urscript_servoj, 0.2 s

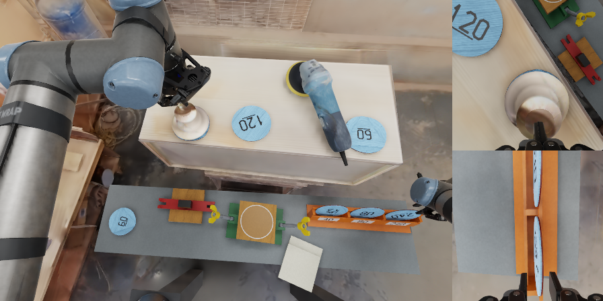R joints -105 -116 -119 -46 87 -105, 400 -592 848, -20 0 -98, 98 -1 -20, 26. L joints -85 -101 -78 -90 88 -229, 587 235 1232, 3 -3 -100, -80 60 -4, 0. Camera 252 84 1770, 35 5 -94, 6 -100 -3
servoj([-1.8396, -2.0236, -2.0839, -0.7964, 1.5203, -1.8277]) # right
rq_move(180) # right
servoj([-1.4872, -1.7597, -1.3644, -1.5630, 1.5355, -3.9885]) # left
rq_move(255) # left

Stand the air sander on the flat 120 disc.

servoj([-1.4682, -1.7709, -1.3521, -1.5672, 1.5292, -3.9784]) # left
